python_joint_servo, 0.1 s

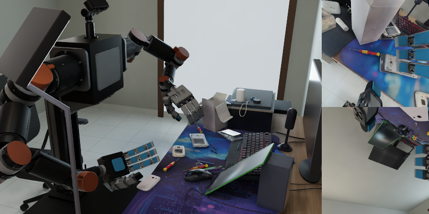R joints 137 -39 -11 90 -150 -34 -108, 391 -304 82, 86 -12 50, 2 -96 -27, 120, tips -100 -40 148, -150 -182 138, -121 -199 136, -93 -218 133. L joints -142 -58 9 102 -131 34 -80, 417 218 91, 27 35 -90, 93 -34 14, 57, tips -101 59 139, -109 131 141, -82 147 140, -51 156 134. Camera 847 -1352 754, -32 88 -34, 94 34 0
right.servo_j([2.385, -0.685, -0.199, 1.566, -2.611, -0.589, -1.883])
right.gripper.move(0.120)
right.move_thumb(-0.100, -0.040, 0.148)
right.move_index(-0.150, -0.182, 0.138)
right.move_middle(-0.121, -0.199, 0.136)
right.move_ring(-0.093, -0.218, 0.133)
left.servo_j([-2.476, -1.004, 0.151, 1.788, -2.286, 0.595, -1.400])
left.gripper.move(0.057)
left.move_thumb(-0.101, 0.059, 0.139)
left.move_index(-0.109, 0.131, 0.141)
left.move_middle(-0.082, 0.147, 0.140)
left.move_ring(-0.051, 0.156, 0.134)

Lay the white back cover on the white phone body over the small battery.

right.servo_j([2.391, -0.674, -0.196, 1.584, -2.610, -0.581, -1.884])
right.gripper.move(0.122)
right.move_index(-0.149, -0.181, 0.138)
right.move_middle(-0.120, -0.198, 0.136)
right.move_ring(-0.092, -0.217, 0.134)
left.gripper.move(0.058)
left.move_thumb(-0.101, 0.060, 0.139)
